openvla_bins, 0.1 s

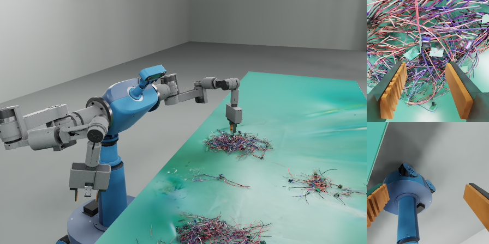R -365 287 1242, -25 84 48, -95 -11 -29, 68. L 301 48 2002, 0 94 34, 31 33 -89, 35. Base. Camera 840, 0 -94 -34

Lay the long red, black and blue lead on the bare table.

128 128 128 128 128 128 255 131 133 131 128 128 128 127 128 128 128
